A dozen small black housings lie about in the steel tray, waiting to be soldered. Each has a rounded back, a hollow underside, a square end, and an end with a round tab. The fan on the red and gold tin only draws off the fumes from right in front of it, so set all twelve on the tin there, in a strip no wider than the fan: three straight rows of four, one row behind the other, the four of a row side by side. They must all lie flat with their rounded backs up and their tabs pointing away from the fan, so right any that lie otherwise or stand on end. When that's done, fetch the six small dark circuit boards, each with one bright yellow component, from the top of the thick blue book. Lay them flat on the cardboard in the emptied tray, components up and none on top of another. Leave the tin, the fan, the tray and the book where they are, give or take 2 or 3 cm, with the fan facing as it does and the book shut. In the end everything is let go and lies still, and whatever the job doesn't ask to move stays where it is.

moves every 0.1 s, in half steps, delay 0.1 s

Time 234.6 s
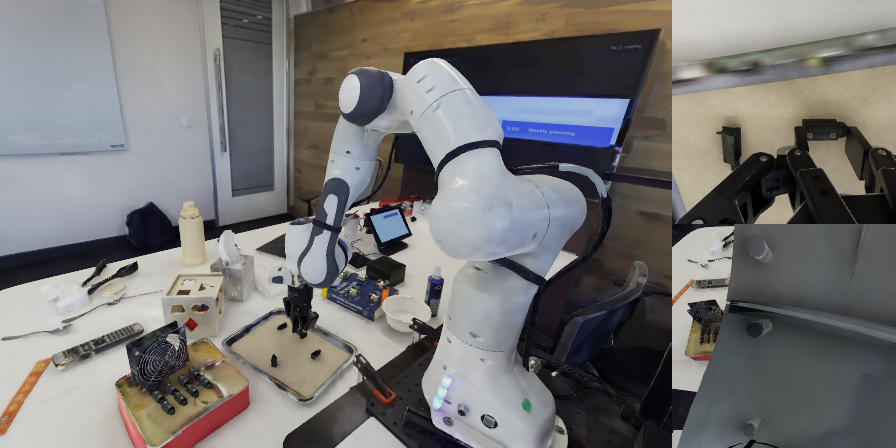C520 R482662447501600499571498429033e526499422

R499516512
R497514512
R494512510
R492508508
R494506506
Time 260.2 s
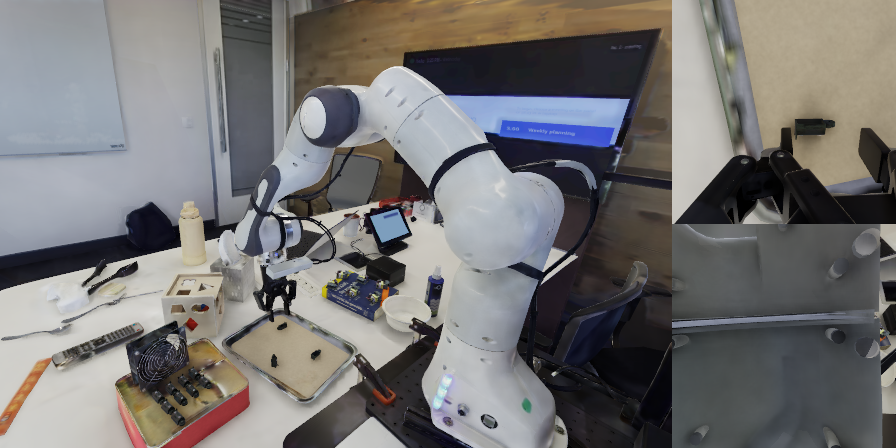C520 R466658458518596478426499433052e507506411

hold
hold
R502494500
R504494500
R504496500
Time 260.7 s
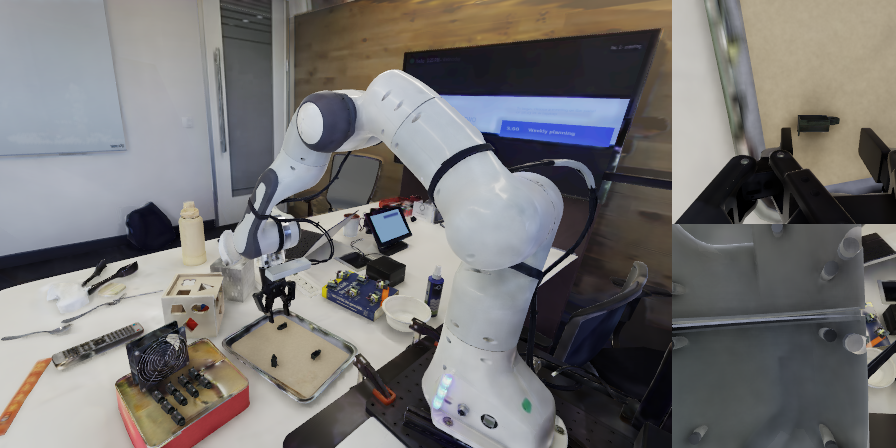C520 R465658458519596479427500431052e506508411

R502496498
R502496496
R502496496
R502496496
R502496496
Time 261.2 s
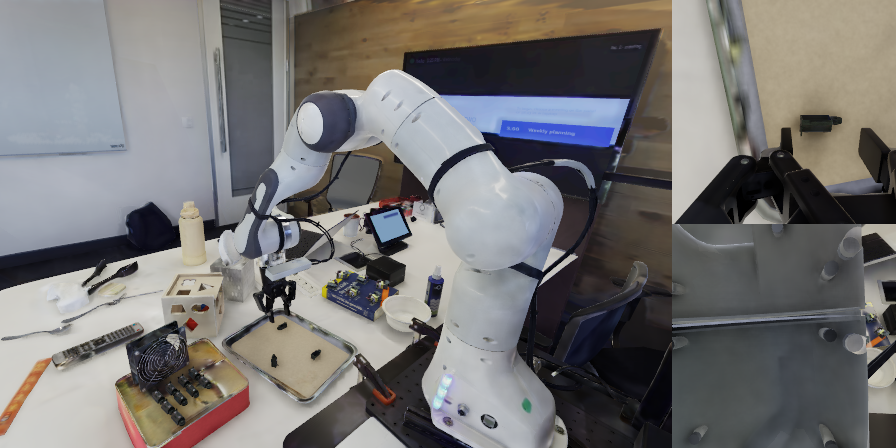C520 R466658458519596480427500432052e507507411

R502496496
R502496496
R502496496
R502496496
R502496496
R502498496
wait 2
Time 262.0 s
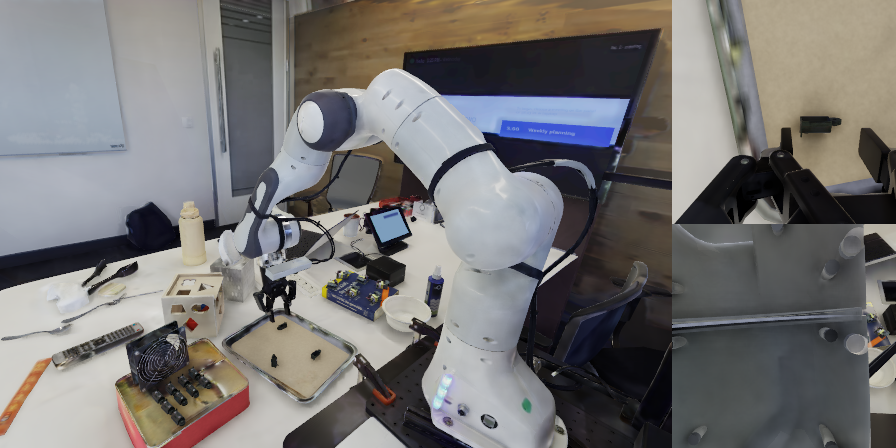C520 R466658458519596479427500432052e507507411

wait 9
R496510502
R496520502
R496520502500502502500
R498526502
R500532502
R498530502
